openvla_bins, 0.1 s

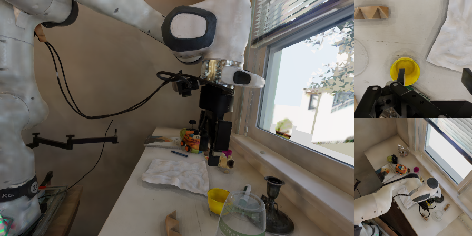R 72 93 412, -12 98 18, -11 -19 97, 81. Camera 253, 9 -99 -14

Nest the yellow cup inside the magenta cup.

131 131 125 127 127 127 233
